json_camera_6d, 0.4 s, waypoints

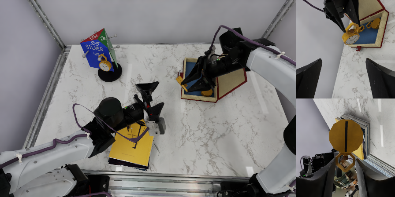R 143 -49 610, -73 26 63, 62 65 45, 36. L 40 -12 567, 89 -39 25, 23 84 50, 80. Camera 704, -5 -48 -87
{"right": {"position": [0.143, -0.049, 0.610], "rotation": [0.291, -0.716, 0.634, 0.616, 0.648, 0.448], "gripper": 0.036}, "left": {"position": [0.040, -0.012, 0.567], "rotation": [0.403, 0.382, -0.831, 0.233, 0.836, 0.497], "gripper": 0.080}}

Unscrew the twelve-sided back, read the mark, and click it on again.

{"right": {"position": [0.101, -0.034, 0.526], "rotation": [0.143, -0.581, 0.801, 0.281, 0.800, 0.530], "gripper": 0.023}, "left": {"position": [0.045, -0.029, 0.545], "rotation": [0.378, 0.422, -0.824, 0.273, 0.800, 0.535], "gripper": 0.080}}
